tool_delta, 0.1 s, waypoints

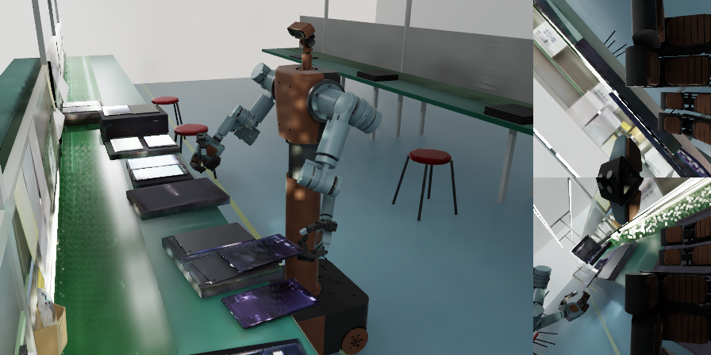R -276 682 2089, 23 0 -97, 25 -97 6, 43, tips -74 -72 109, -81 -127 117, -57 -135 114, -14 -82 62, 5 -92 52. L 116 823 1606, -94 -31 -15, -23 89 -40, 41, tips -74 77 106, -76 126 112, -55 141 112, -12 83 62, 8 92 52. Base. Camera 858, 0 34 94, 100 0 0

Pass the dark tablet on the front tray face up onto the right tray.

R500500500500500500501t500499499i500499500m501502500r500500500l500500501 L483498495500500502502t500501499i500500500m500499500r500500500l500500500 B500500500
